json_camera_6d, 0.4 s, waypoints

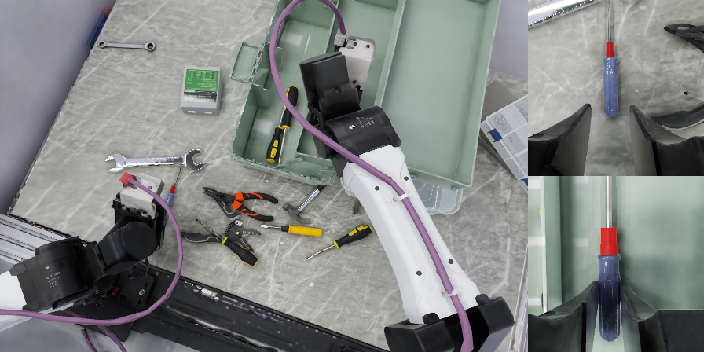R 129 -118 653, 21 -44 87, 97 22 -12, 20. L -221 78 697, 21 -50 84, 95 30 -5, 36. Camera 763, 1 -21 -98
{"right": {"position": [0.129, -0.118, 0.653], "rotation": [0.141, -0.872, -0.470, 0.967, 0.222, -0.122], "gripper": 0.020}, "left": {"position": [-0.221, 0.078, 0.697], "rotation": [0.229, -0.808, -0.542, 0.951, 0.305, -0.052], "gripper": 0.036}}

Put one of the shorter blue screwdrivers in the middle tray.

{"right": {"position": [0.139, -0.122, 0.644], "rotation": [0.146, -0.857, -0.494, 0.960, 0.244, -0.139], "gripper": 0.000}, "left": {"position": [-0.221, 0.078, 0.698], "rotation": [0.224, -0.811, -0.540, 0.954, 0.295, -0.048], "gripper": 0.037}}
